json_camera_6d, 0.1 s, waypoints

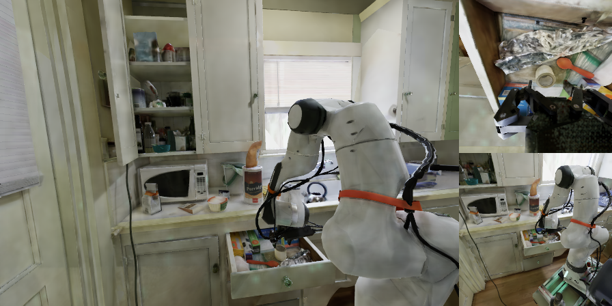R 268 472 816, -2 94 34, -98 6 -21, 78. Camera 440, -4 -99 -10
{"arm": {"position": [0.268, 0.472, 0.816], "rotation": [0.216, 0.338, -0.916, -0.976, 0.057, -0.209], "gripper": 0.078}}

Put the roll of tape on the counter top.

{"arm": {"position": [0.269, 0.471, 0.817], "rotation": [0.227, 0.336, -0.914, -0.974, 0.071, -0.216], "gripper": 0.078}}
